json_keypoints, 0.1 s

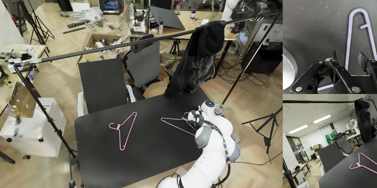R 507 -460 47, 4 -1 -100, -35 94 -2, 46. Camera -96 239 1380, 62 -20 -76, -30 -96 1
{"arm": {"points": [502.1, -459.3, 167.2, 518.9, -491.4, 48.1, 496.0, -429.1, 46.6]}}

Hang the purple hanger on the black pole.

{"arm": {"points": [513.8, -438.6, 192.5, 521.1, -470.1, 72.4, 512.7, -404.9, 72.8]}}
